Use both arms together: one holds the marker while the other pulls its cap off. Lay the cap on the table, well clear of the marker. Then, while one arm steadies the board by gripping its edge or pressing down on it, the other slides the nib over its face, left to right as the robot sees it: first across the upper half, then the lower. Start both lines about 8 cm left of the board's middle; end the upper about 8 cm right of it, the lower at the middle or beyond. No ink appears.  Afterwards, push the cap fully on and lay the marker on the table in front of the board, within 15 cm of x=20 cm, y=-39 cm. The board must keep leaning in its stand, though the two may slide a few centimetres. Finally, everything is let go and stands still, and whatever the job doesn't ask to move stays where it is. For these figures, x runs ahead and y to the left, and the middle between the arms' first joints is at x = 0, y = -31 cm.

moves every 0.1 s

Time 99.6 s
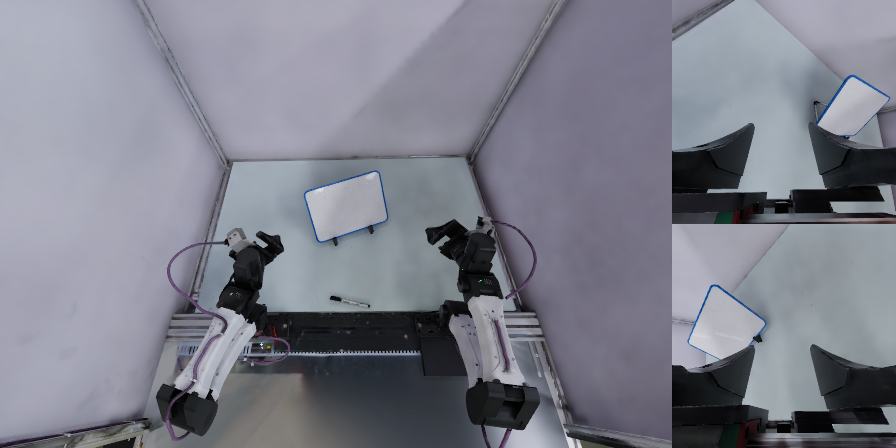C559 R584693354497542591578558476084 L441699353487534593581450530084

R494499496499492501495 L511503493498511506500
R488499492498485502494 L521505486496522512500
R483498488498478503491 L531507480495532517500
R479495487498473503494 L536509477494538520500
R475490486500469502491 L538509475494540522500
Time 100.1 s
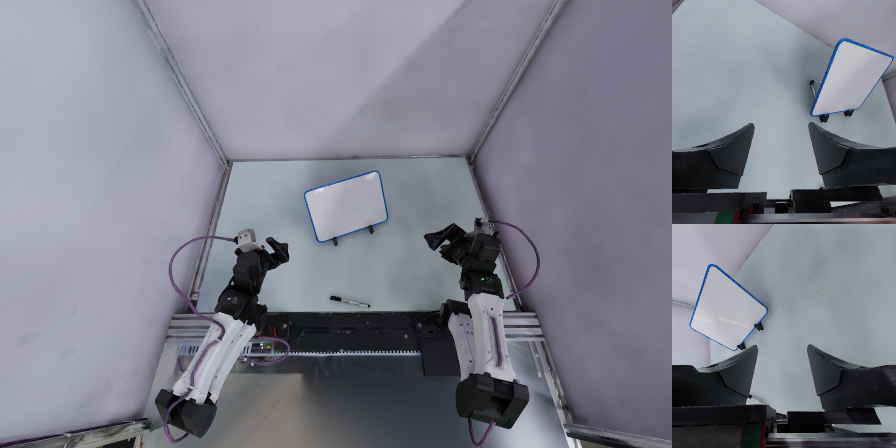C559 R581697351481547586578561484074 L448702348507538592592462509084

R473485486501467502494 L538509474493541523500
R472483486503467502491 L539504474495542522500
R473483485503467503495 L538498476496542521500
R473484484503467503491 L537498476497541521500
R475484483503468504494 L536498476497541521500
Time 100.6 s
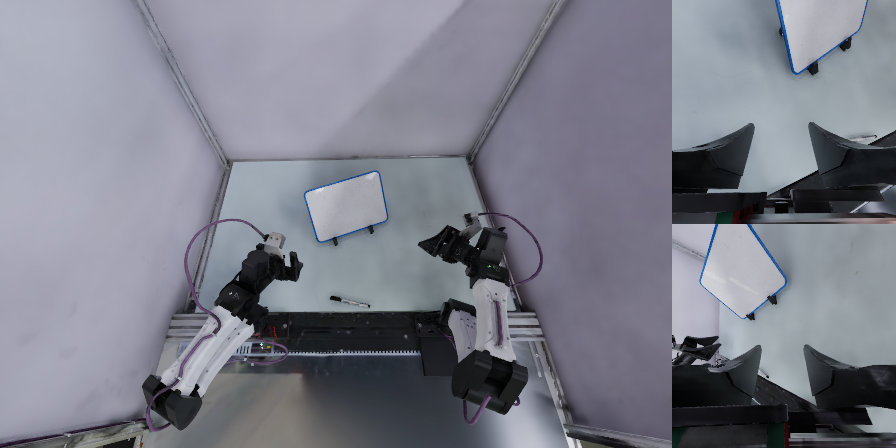C559 R573696346451549572576565507062 L462708338537554575593486465084

R475484483504468504491 L536498476498541520500
R476485482504469504495 L534497477498540519500
R477484482504469504491 L534497478498540518500
R477484482504469505494 L534497478498540517500
R476484481503468506491 L535497478498540517500
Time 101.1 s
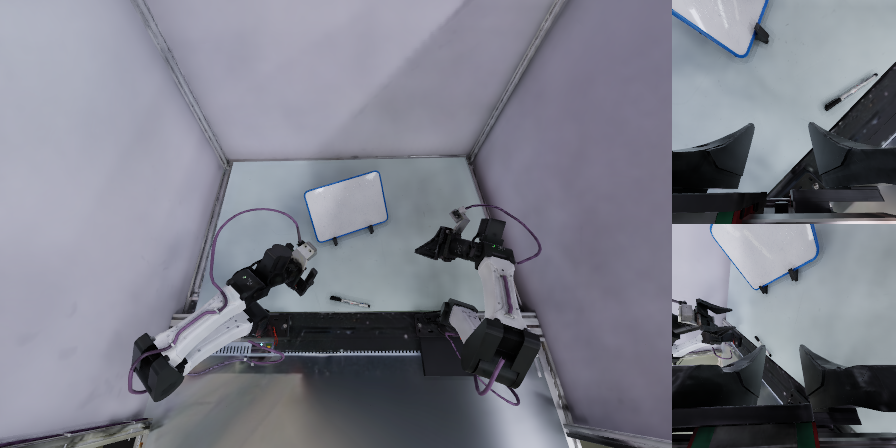C559 R567695342429549551567569528049 L474712329551572547566501425084

R474485479503468507495 L536498477498540516500
R475485479503469507491 L537499476498540516486
R476484479503471508494 L538501475498539515486
R478484481503474508492 L538503475497539515468
R479483482502476508500 L539505475497538514477
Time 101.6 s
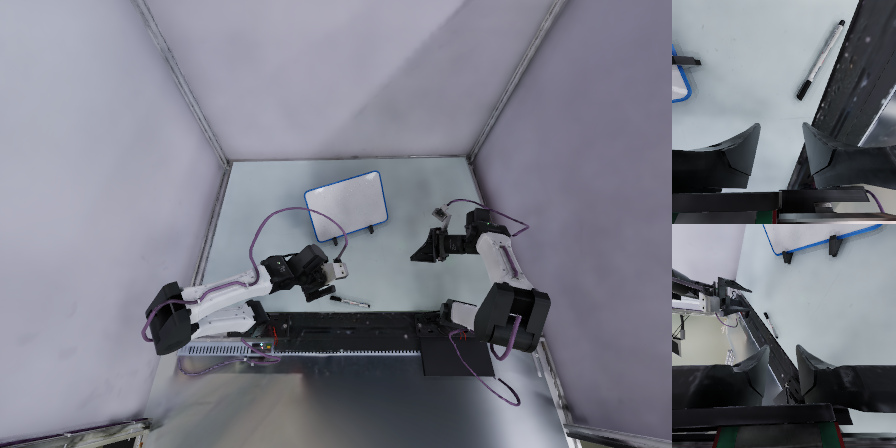C559 R560695337416547525553572545039 L486717320547586518527506404065

R481483484502479508500 L537506476496535513469
R483483486502481508500 L534506477496532512484
R485483488501484508500 L528503480497527509489
R486483489501485508500 L525501482497524508500
R489484492501490508500 L515497487498517504500
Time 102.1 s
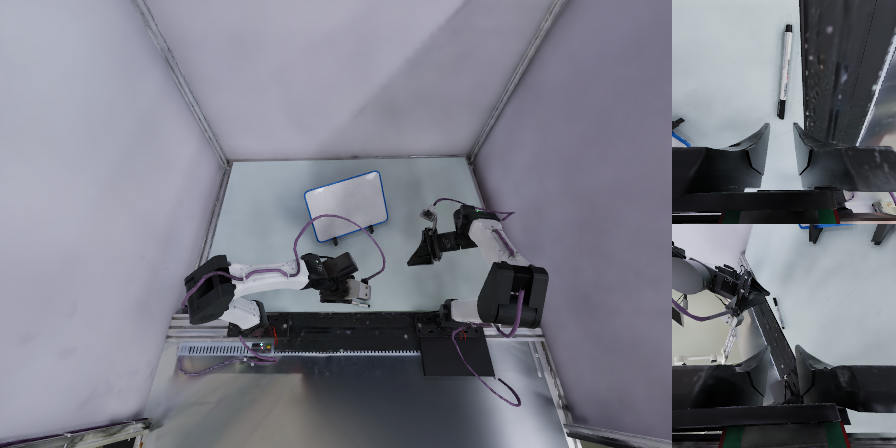C559 R555694332411545503539573556036 L499722312532595497487501401035

R492484495501494507500 L509494492498511502500
R494484497501498507500 L503493495498506500500
R494484498501499507500 L503492497498504499500
R494485500501499506500 L504492497498503499500
R494485500501500506500 L504491498499502498500
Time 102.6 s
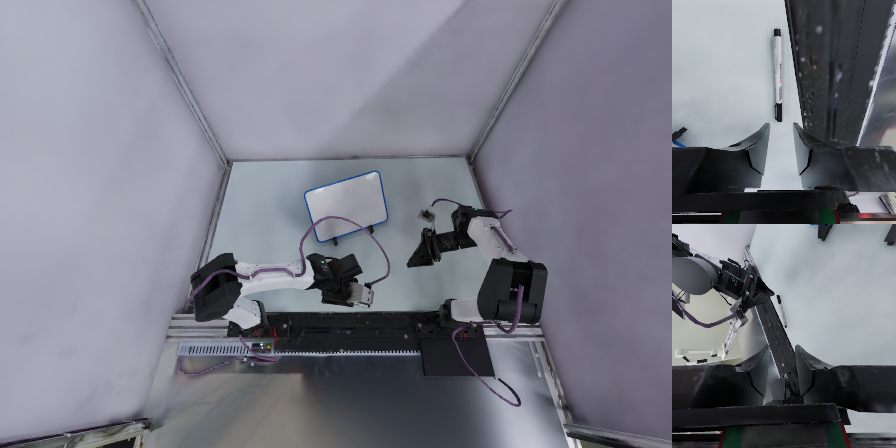C559 R555693331410543500535574558036 L500722311531595494481500402035

R495487500500500505500 L504493498
R496491499500500504500 L502496498
R498495499 L500497498
R499498499 L501497499
L501497500
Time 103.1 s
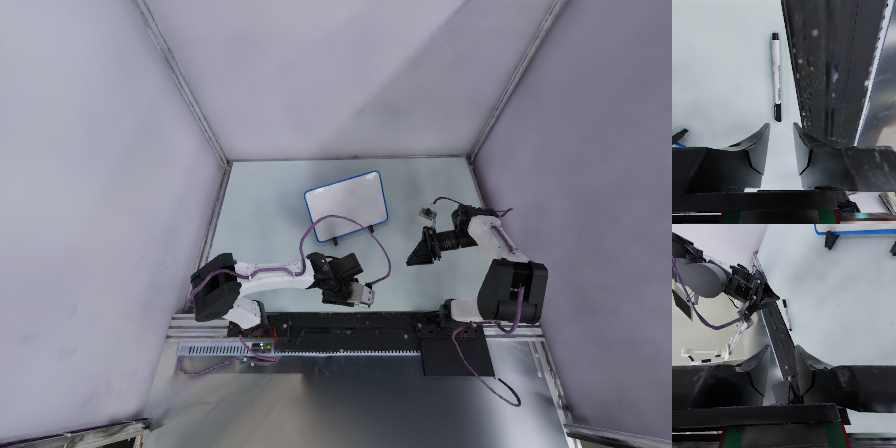C559 R554690331408539500532575558036 L500721310531595493480499402035

L502498500
L501498500
L501498500
L501498501
hold
hold
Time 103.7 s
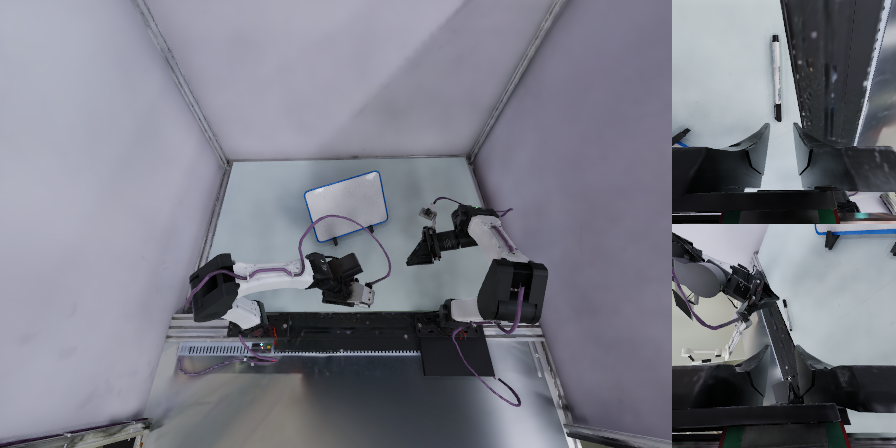C559 R554690331408539500532575558036 L500721310532595493480500402035

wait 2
L499507502
L497514504
L496521506500500500494
L493527506499500501494
L491530504499499502494
L492530504499499503500
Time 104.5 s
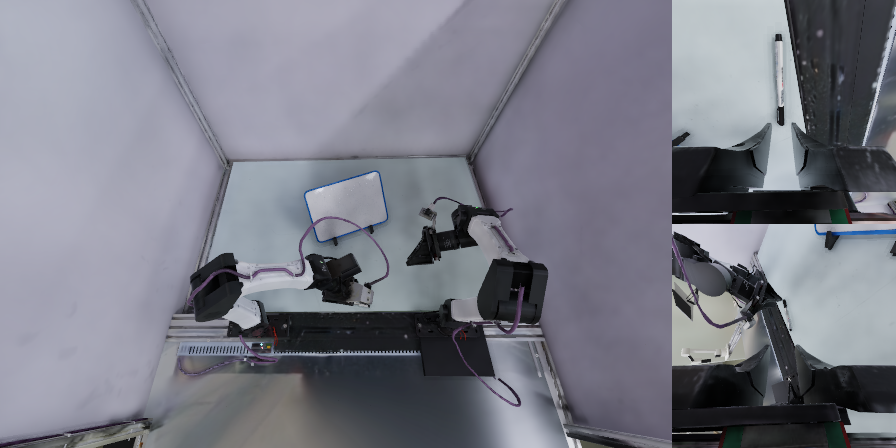C559 R554690331408539500532575558036 L500724311534594494479501402029

L493527502
L494525502
L494524501
L493524501
L492521501498499503500
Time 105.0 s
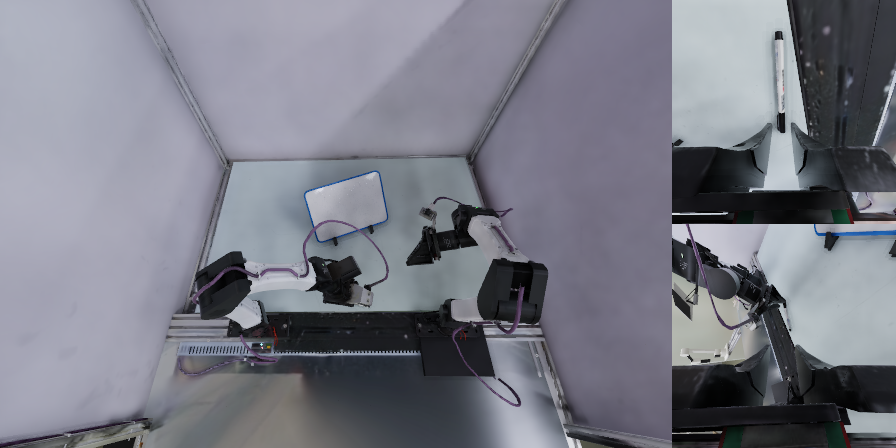C559 R554690331408539500532575558036 L501729312534594494479501402028

L492517501498499503500
L492514500498499503500
L491514500498499503500
L491514499498499503500
L490514499498499503500
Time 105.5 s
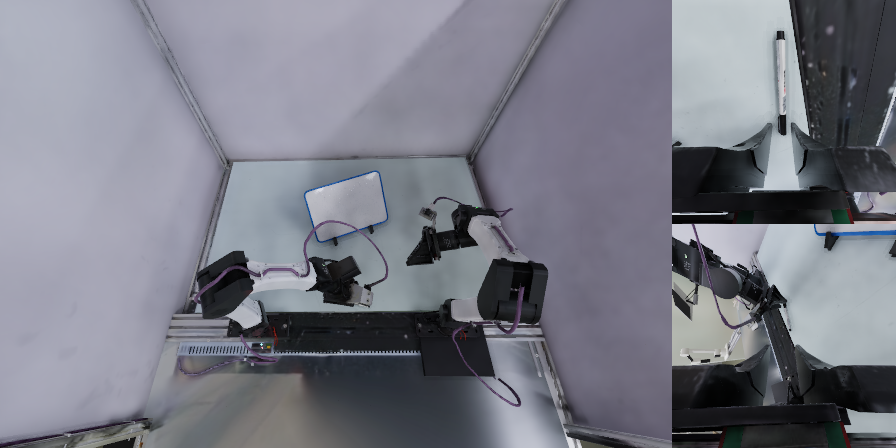C559 R554690331408539500532575558036 L501730312534594494479501402028

L491512499498499503500
L494508499
L499503500
hold
hold
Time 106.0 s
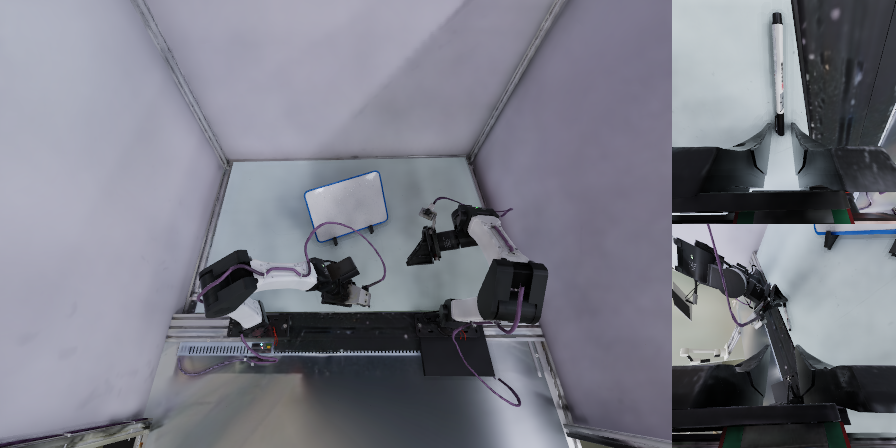C559 R554690331408539500532575558036 L499733312532595493480499402028

L500501500500500500473
L500501500500500500473
L500501500500500500483
L499501500501500501490
L499501500501500501490
L499501500501500501490
R491503501 L500486505501499499490
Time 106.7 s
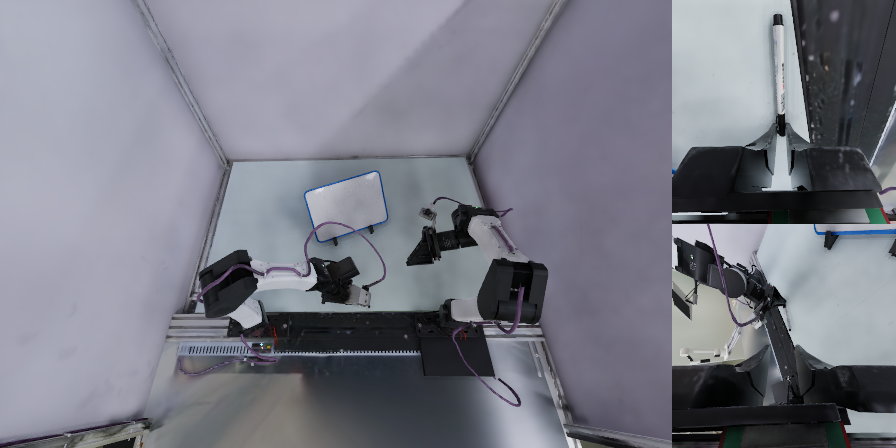C559 R554690331408540500532575558036 L499733312532594492480499402011

R483506502 L502471509501498497490
R477509502 L506456526502495490490
R476510503 L511442541503493482490
R478509506499503502500 L518436552503492475490
R480508508499504502500 L520439552503493473490
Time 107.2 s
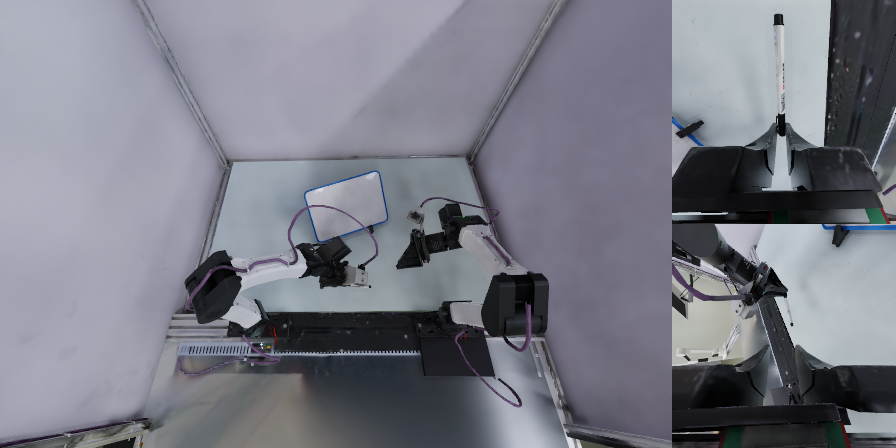C559 R546693330409541497532574559036 L500721325545589499491503400011

R482506509499503502500 L519449541502496476490
R484506509500503502500 L519456533502498479490
R489504508 L518463520503500483490
R494504506 L517468512504502487490
R498502505 L515473506504502490490
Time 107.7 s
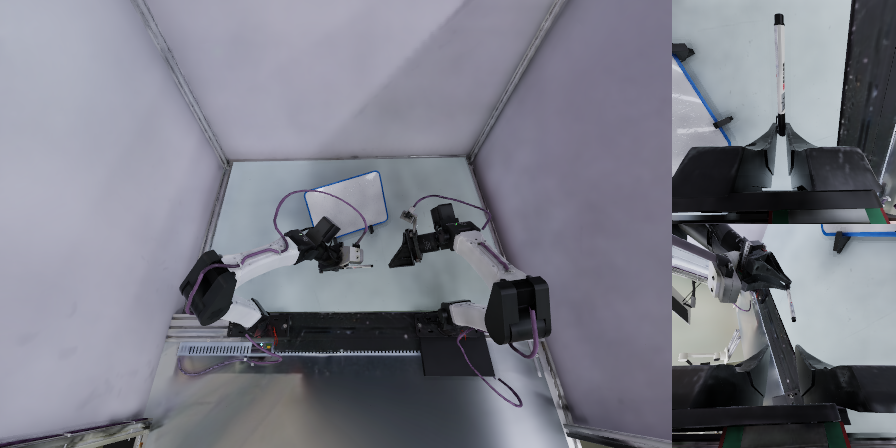C559 R541694331408539499532575557036 L502715334557582501497503400011

R500503503 L513475505503502492490
R500503501 L512475505504502492490
R500504501 L512475505504502492490
R500503500 L510478505503501493490
R500502500 L506485503502501495490
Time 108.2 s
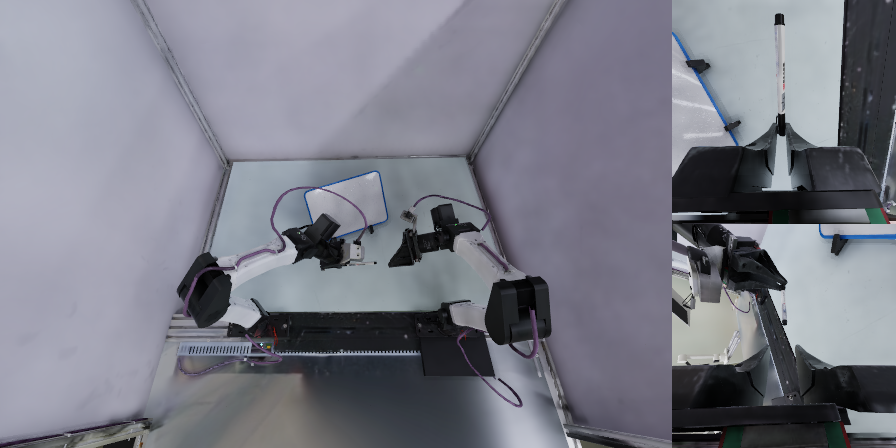C559 R541695332408539500532575557036 L505709335562578503496507400011

L502494501
hold
L498503500
L498503500
L499503500
L499503500
L499503499
L499503499
L499503500
L499502500
L499502499
L499502499
L499502500
L499502500
L499502499
L499502499
L499502500
R488500504 L499502500
R475500508 L499502500
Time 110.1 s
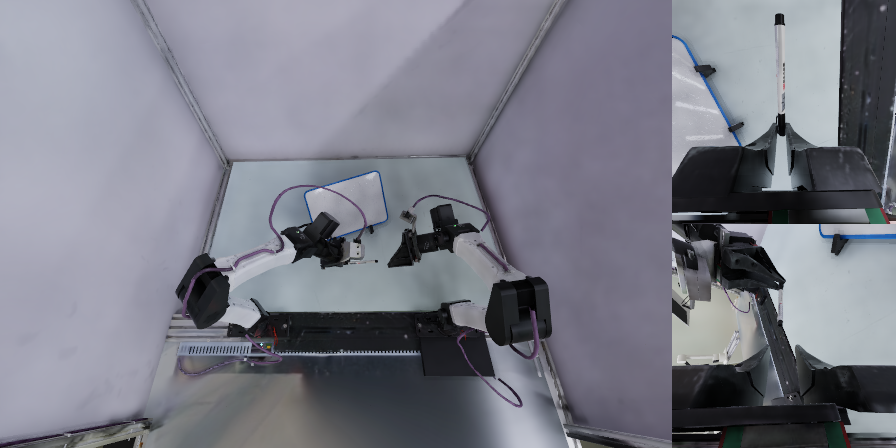C559 R539695331408540499532576557036 L505708335564577503496507400011

R462503511 L499502500
R457505516502503501500
R467504519502505501500
R466506521502506502500
R463509522502506502500
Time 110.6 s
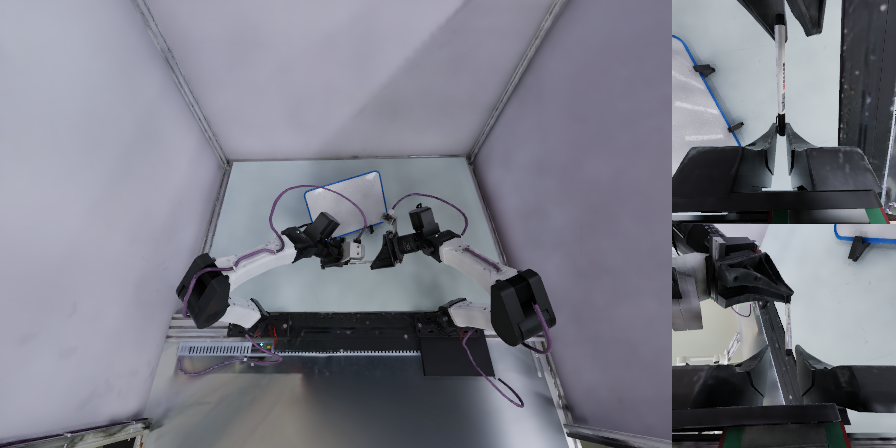C559 R526698331408540496531576557036 L505708335564577502496507400011

R468509518502505501500
R470508516502504501500
R475504518504505502500
R481503517504504502463
R487501513503503501463
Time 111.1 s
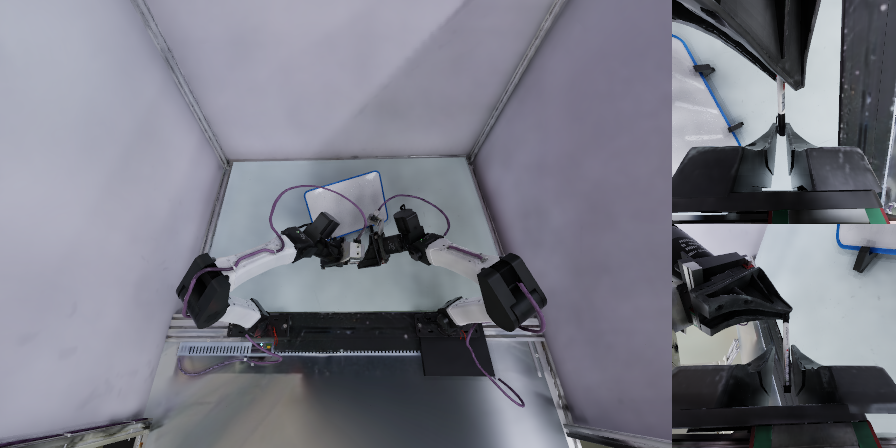C559 R517702333409541497532576556016 L505709335563577502496506400011

R494500512503503501477
R495497509503502502491
R495497509504501502491
R495497509504501502491
R499496508504501502491 L492502500
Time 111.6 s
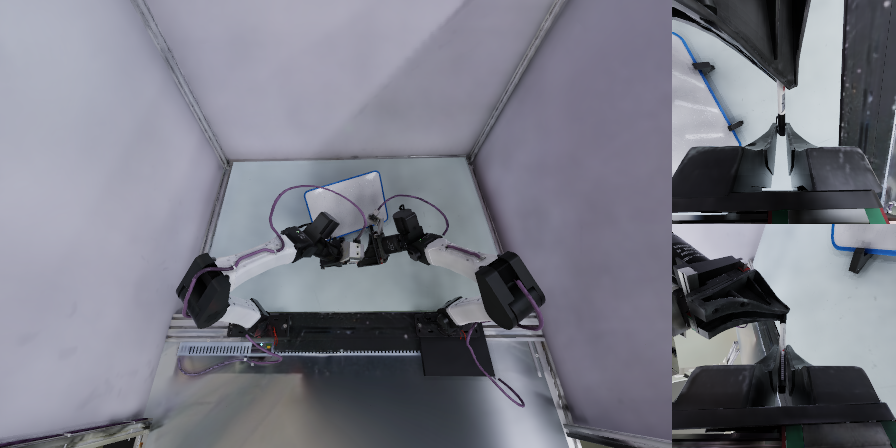C559 R516702334409541499533576555009 L505709336563578503496507400011

R502494507504501502491 L484505500
R506493505503501502491 L479508499
R507492502 L474509497
R508492500 L471511496498499503490
R509493499 L473512495498498505490
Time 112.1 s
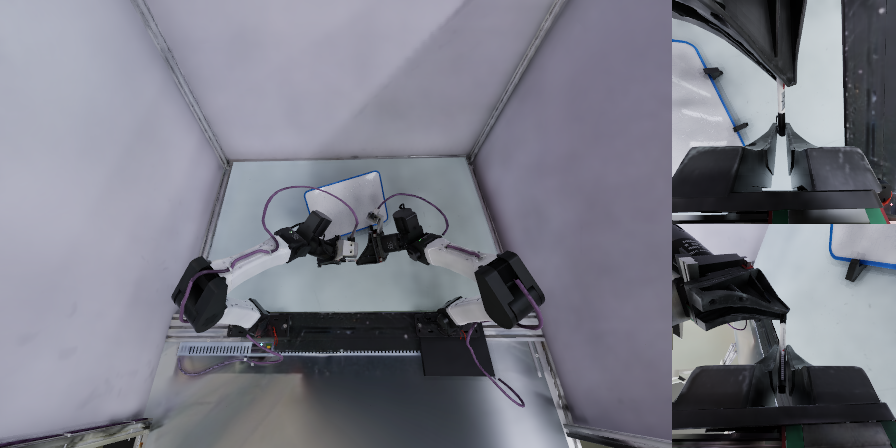C559 R516702336408540501533575558009 L504708338570572503494510401011

R511494498 L471515494498498508490
R512495497 L469517494497498509490
R513495497 L466519494497497510490
R514495497 L463520494497497511490
R515496496 L462522493497496512490
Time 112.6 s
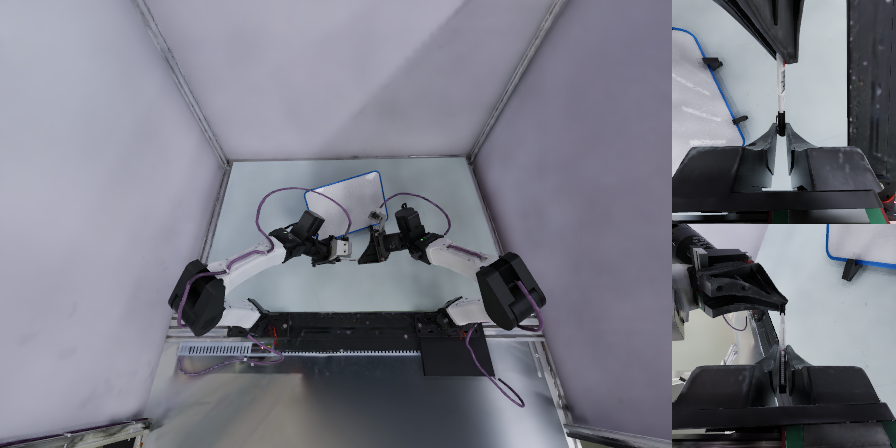C559 R517702336408540502534575556009 L498710339568573504496509400011

R511494495 L472515491497499509490
R508493495501497501491 L484508491498501505490
R507495494500497501491 L489503495
R507496495 L493501496
R506495495 L494500496
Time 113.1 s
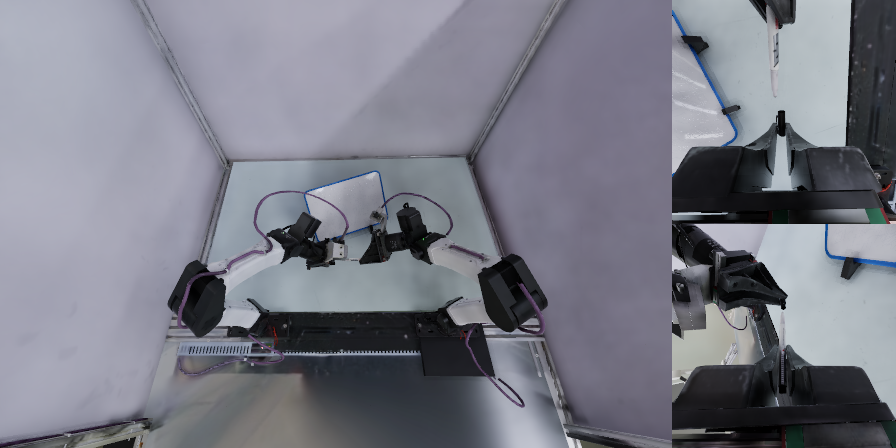C559 R518701336408540502534575557009 L494713337564577503496507400011

R506495496 L494500496
R505495496 L494500496
R503496497 L495500496
R501497498 L497500497
hold
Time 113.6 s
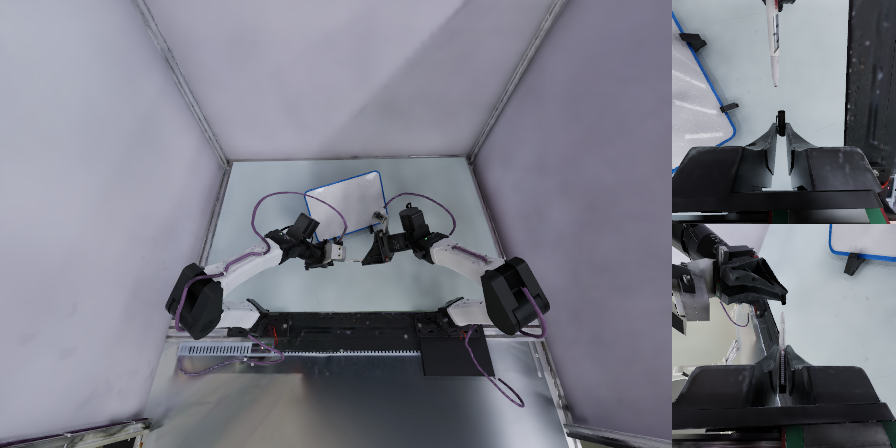C559 R520700335408539499532576557009 L492713336564577503496507400011

R499499501
R499498502
R499498502
R499498502
R499498502
R499498502
R499498502
R499498502
R499499502
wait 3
R503498503501502499491 L498516489497494509490
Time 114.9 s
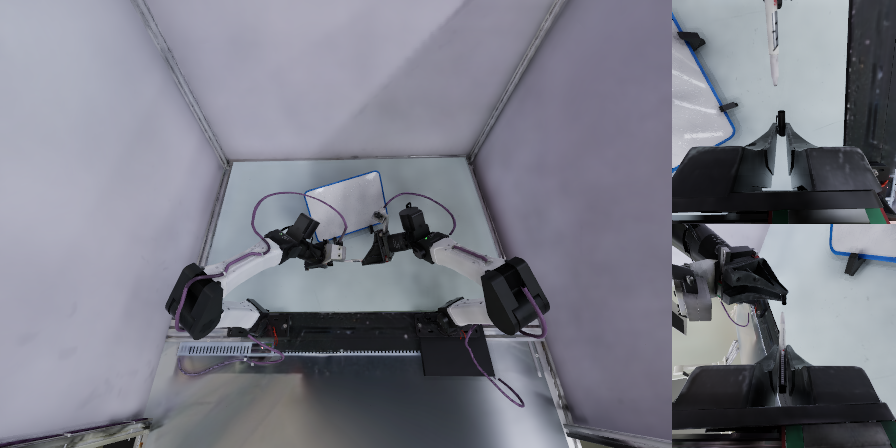C559 R520700335408539499532576557009 L492713336563577502496507400011

R507496504502504499491 L495532477494489518490
R510494506503506498491 L494543471492486522490
R513494507502507498491 L494546473493485522490
R514498506501508496491 L495538488496486516490
R515501505499508495491 L498530499499488509490
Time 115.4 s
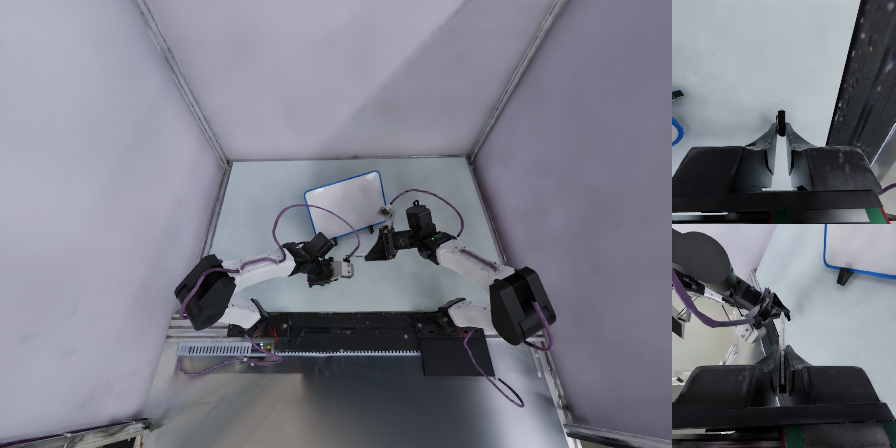C559 R522696337407537505533574559009 L489727325543590500504498400011

R515502505499508495491 L502520505501492503490
R515502505499508495491 L505515506502494500490
R512504504500507495491 L506509505502497499490
R509505503499505496491 L506506504502498499490
R506507502499503496491 L506503503501499499524
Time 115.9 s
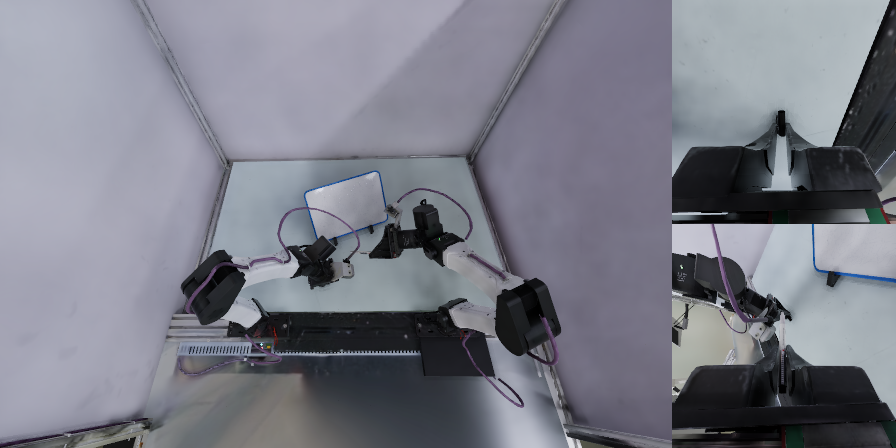C559 R526693338409539512539572558009 L488732326540592503510499400011

R505508501498503496491 L505502501501499499524
R504508501498502496491 L504502500500499500522
R504507501499502497491 L504503500
R504507501499502497491 L503502500
R503506502499502498491 L503502500
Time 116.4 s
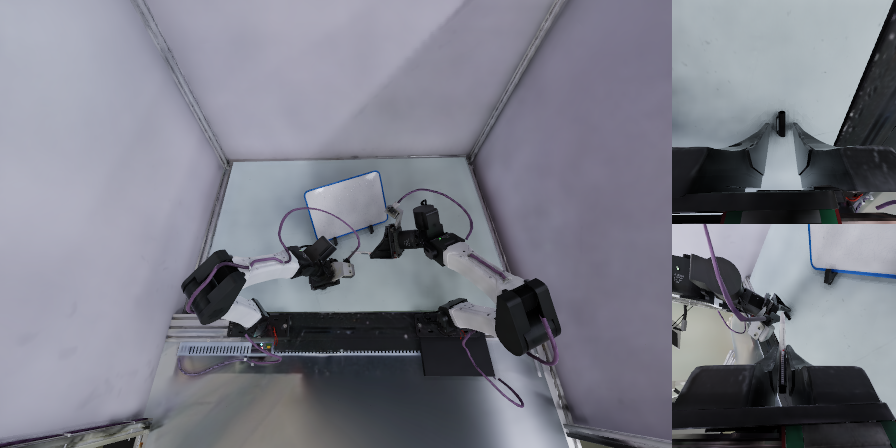C559 R527694338410541513541572556009 L489732327540592504511500401034

R502505501 L503502500
R501504500 L503486501
R501503499 L503470502
R501503499 L506453513499499496500
R500502499 L510438525500497491500
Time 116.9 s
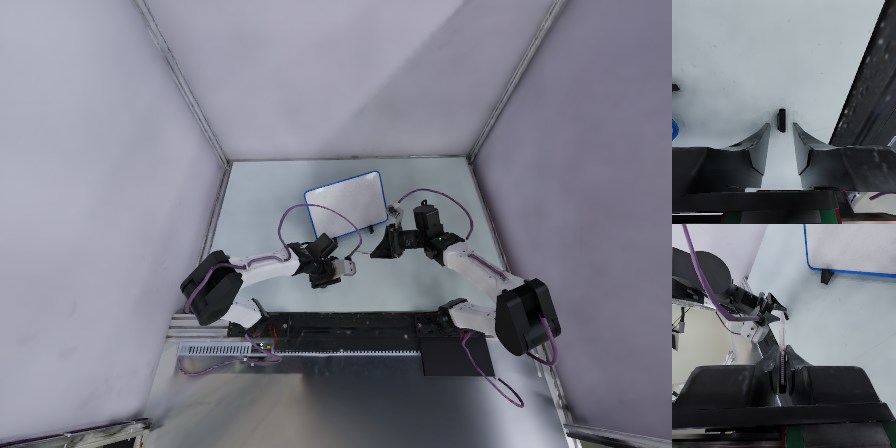C559 R527695339410542514542571556009 L490727328540591504512499401034

R500501505500501499491 L514433543499494484500
R500500511501503499491 L513436554497493480500
R501498521502506498491 L515440560495493478506
R501495531503509498491 L518444560494495476506
R500491539504511498491 L521446559494496475506
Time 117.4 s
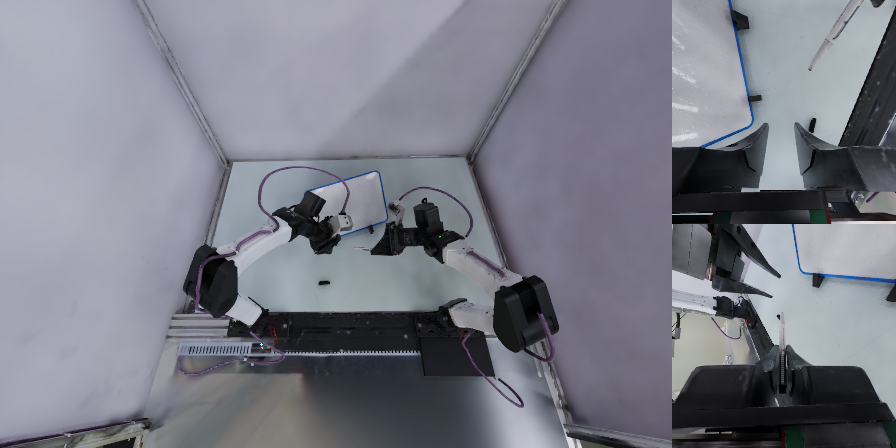C559 R528695343412544519547570554009 L495705353559580512527494404039

R499489542505512498491 L523443559495496473500
R499488546505513498491 L524440561495496472500
R499486550506515498491 L525438562495495472500
R500485559506517498491 L524437563495494471506
R501483565507519498491 L523436563495493471506
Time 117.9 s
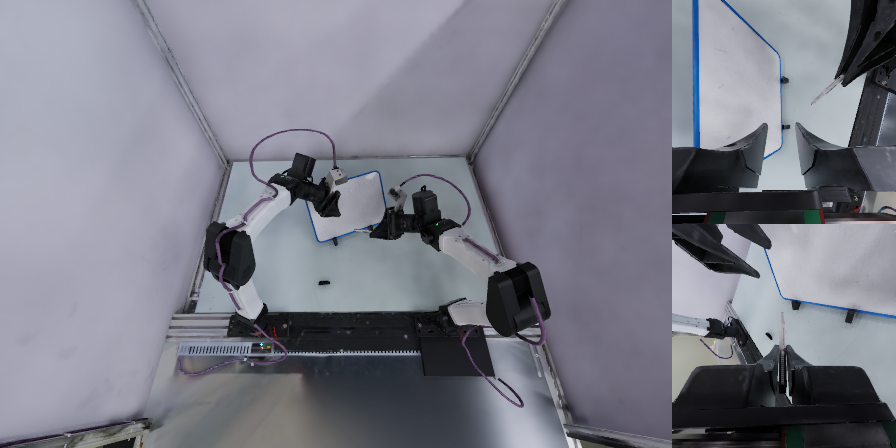C559 R528693359419547534558564550009 L503688380578560517534482408044

R501483565507520498491 L520439563495493471506
R501484560507519498491 L517441565495493472500
R501486545506515499491 L508459561492495476500
R500489534505511500491 L500474556490497480500
R499491521503507501491 L493491545488500485500
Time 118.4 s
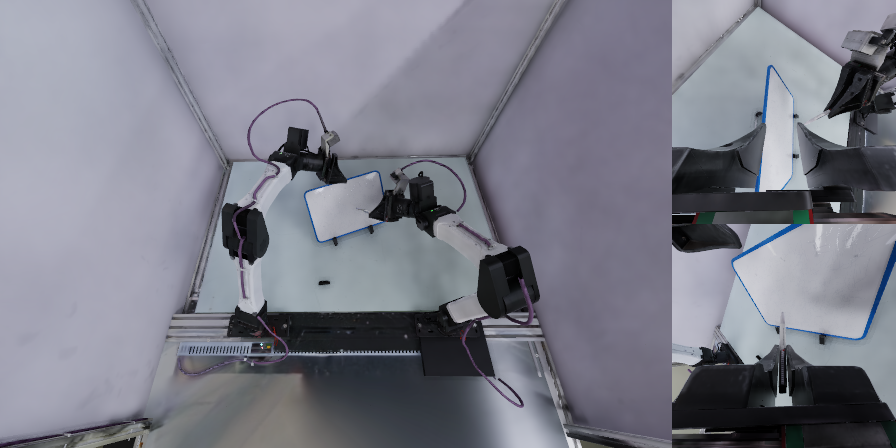C559 R529690374427548549568558544009 L507677404588541522538466414047

R498492515503505502491 L489502536487501488500
R497492512502503503491 L490506522487502490500
R497492510502503503491 L492508512487503491500
R496492509502502503491 L495500502491503493500
R496492509502502503491 L497491499496503494500
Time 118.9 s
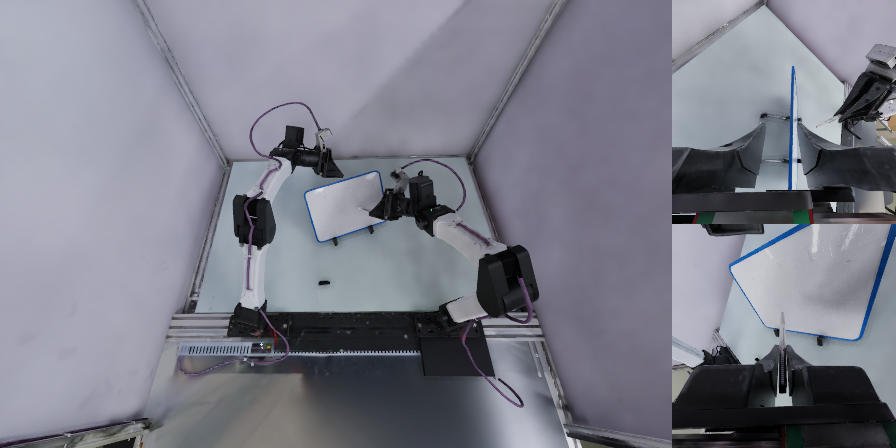C559 R529690376429548551570558542009 L504686416591537518536449422047

R497492508502502502491 L497484497499503495500
R497494506 L497482497501503496500
R498496503 L497482498502503496500
L496483499502502497500
L496486499501502497500
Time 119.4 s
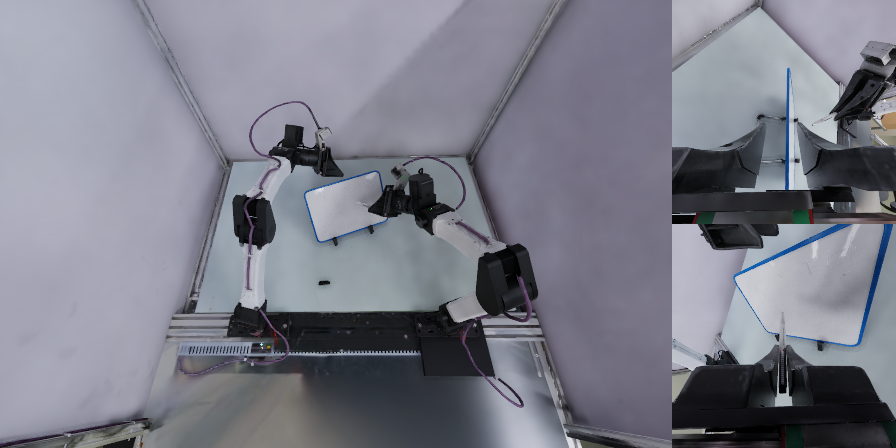C559 R529688378429546554570558542009 L504683415593534516533447422047

R499502498 L497491499
R499501498 L498496499
R499501498
R499501499
hold
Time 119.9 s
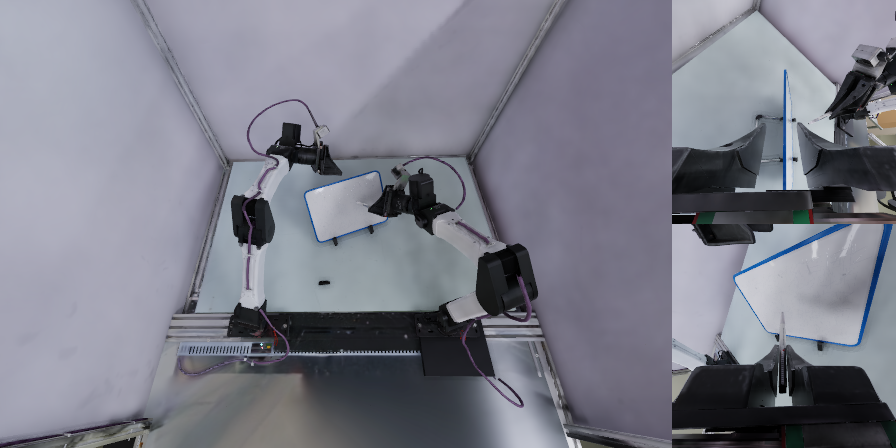C559 R529688378429546554570558542009 L503682415593533515532446422047

hold
hold
R481501500 L502505497497501499500
R463501500500499501491 L504510493494502498500
R448502500 L505515490492502497500
R445500502 L506520487490502497500
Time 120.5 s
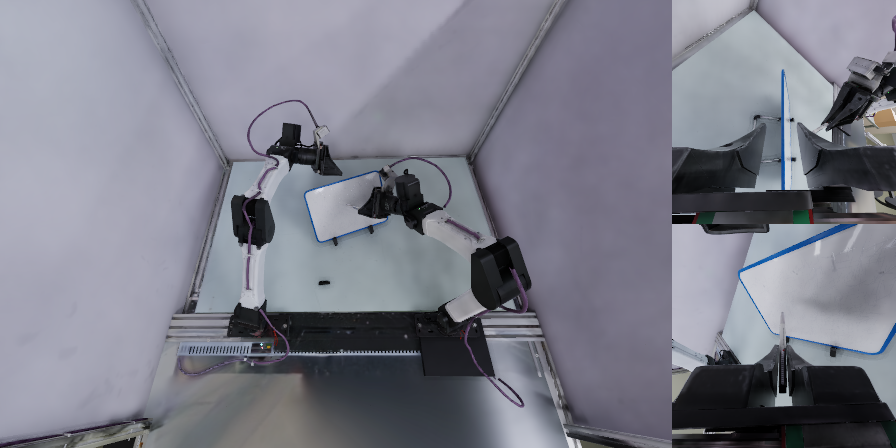C559 R517690377428547550568558544009 L504683414594532513530444423047

R455497506501502502491 L506523487491501498492
R464494509502504502491 L506516488493501498492
R473494508502504502491 L505508490497500498482
R477496506502504501491 L505502490499501497488
R485497505502503501491 L505498491500501498492
